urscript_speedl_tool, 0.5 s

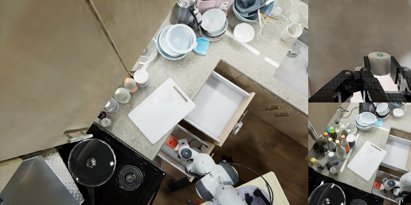R 224 1806 -226, 6 100 -5, -56 0 -83, 31. Camera 1436, 0 100 8, 100 0 0

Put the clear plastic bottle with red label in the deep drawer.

speedl(in_tool([0.000, 0.000, 0.001, 0.00, 0.00, 0.00]), a=5)
rq_move(97)
